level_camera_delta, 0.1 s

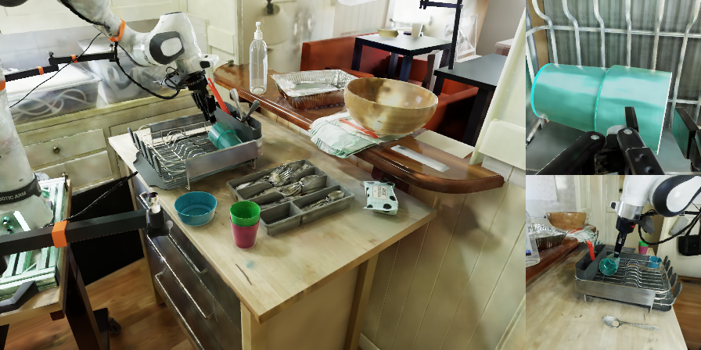R -176 516 1207, 26 96 -2, -55 16 82, 29. Camera 684, 0 52 85, 100 -1 0

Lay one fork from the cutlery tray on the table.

R523489476504496500499
